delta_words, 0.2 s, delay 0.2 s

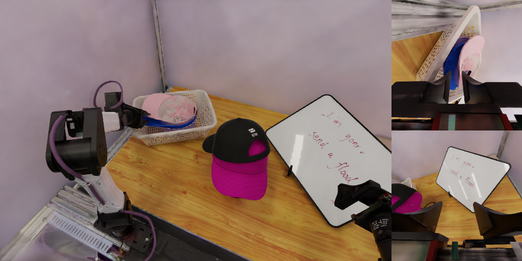R 406 497 239, 34 21 92, 87 29 -39, 85. L -215 618 657, 16 59 79, 28 -79 54, 26. Camera 732, 0 73 68, 100 1 0

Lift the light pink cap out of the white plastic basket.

R right 0 tipaway 0 L right 6 down 6 away 12 tipleft 1 open 1
